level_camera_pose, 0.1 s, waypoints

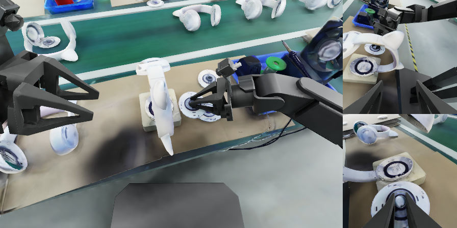R 62 333 230, -91 39 12, 15 6 99, 16. L -126 190 128, 89 45 3, 19 -31 -93, 49. Base. Camera 397, 0 87 50, 100 0 0
R515583308409539512515506599016 L469547282589545503519469407049 B500500500

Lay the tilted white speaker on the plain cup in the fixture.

R514583307407536502504505600000 L469547282589545503519469407050 B500500501
